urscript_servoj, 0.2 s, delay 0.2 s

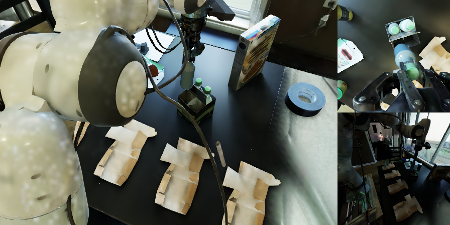R joints 14 27 -25 -90 12 114 -138, 671 -81 334, -1 0 -100, -82 -58 1, 26. Camera 0 -175 955, 56 14 -81, 24 -97 0
servoj([0.2415, 0.4662, -0.4378, -1.5710, 0.2040, 1.9869, -2.4059])
rq_move(180)

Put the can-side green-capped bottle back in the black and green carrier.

servoj([0.2358, 0.5367, -0.4282, -1.6107, 0.2249, 2.1054, -2.4109])
rq_move(255)
